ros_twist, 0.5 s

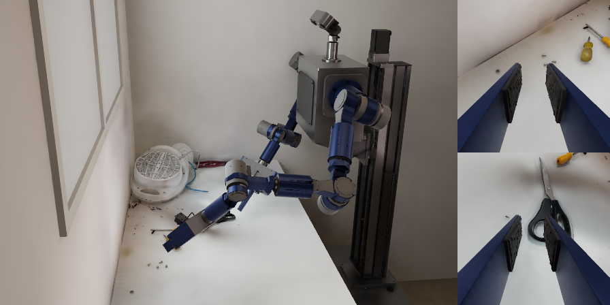R 359 145 54, 56 37 -74, 69 -70 18, 25. L 590 526 131, 55 -46 -70, -63 -78 0, 26. Camera 557 1775 858, -10 -93 -34, -99 10 0

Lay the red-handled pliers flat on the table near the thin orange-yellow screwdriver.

right_twist: {linear: {x: 0.014, y: -0.018, z: 0.044}, angular: {x: 0.23, y: 0.06, z: -0.09}}
right_gripper: {position: 0.022}
left_twist: {linear: {x: 0.000, y: 0.000, z: 0.000}, angular: {x: 0.00, y: 0.00, z: 0.00}}
left_gripper: {position: 0.026}
